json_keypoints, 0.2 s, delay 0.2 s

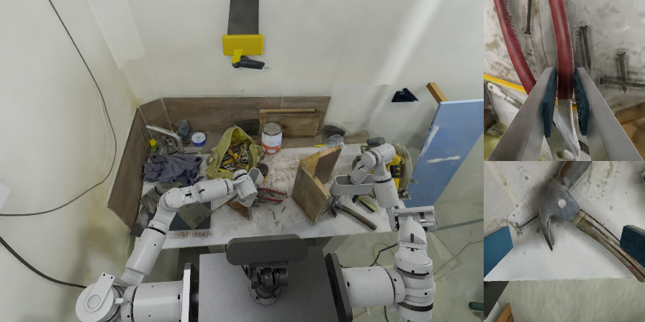R 403 -423 92, -2 1 -100, -2 -100 0, 94. L 490 -47 29, 20 -26 -95, -82 48 -30, 14. Camera -103 48 1203, 56 -2 -83, -7 -100 -2
{"right": {"points": [405.9, -423.9, 211.7, 404.1, -366.3, 92.0, 402.3, -480.3, 91.4]}, "left": {"points": [466.8, -16.0, 142.8, 476.2, -39.1, 24.2, 504.2, -55.6, 34.5]}}

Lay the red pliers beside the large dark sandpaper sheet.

{"right": {"points": [405.9, -421.8, 211.7, 404.2, -364.1, 92.0, 402.4, -478.1, 91.4]}, "left": {"points": [406.6, -12.3, 199.2, 425.2, -39.5, 83.4, 441.4, -49.3, 90.0]}}
